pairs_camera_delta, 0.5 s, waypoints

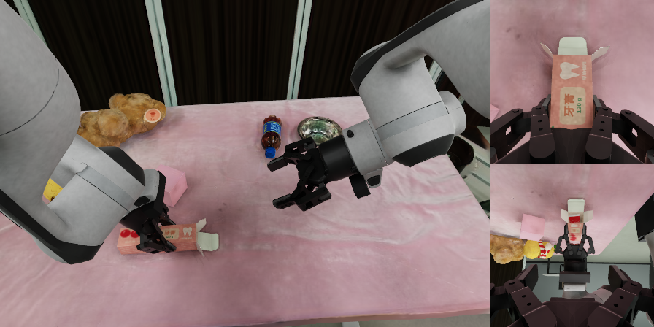R 57 41 675, -86 38 34, 7 74 -67, 85. L -170 164 781, 43 59 68, 6 74 -67, 43. Camera 725, 1 -67 -74

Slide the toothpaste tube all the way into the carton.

R: position x=-1 y=-1 z=+0 rotation rx=-0.2 ry=-0.5 rz=+0.0 | L: position x=-15 y=+4 z=+10 rotation rx=+0.2 ry=-1.0 rz=+0.7 grip=-40
